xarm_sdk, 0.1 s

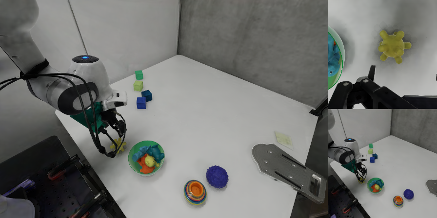R 386 96 122, 2 1 -100, -20 98 1, 88. Camera 243 -339 650, 53 49 -69, 69 -72 1
arm.set_servo_cartesian([385.6, 95.8, 122.2, 179.5, 1.1, -168.6])
arm.set_gripper_position(850)

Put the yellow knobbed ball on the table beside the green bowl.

arm.set_servo_cartesian([377.5, 95.2, 128.2, 179.9, -0.4, -167.6])
arm.set_gripper_position(847)
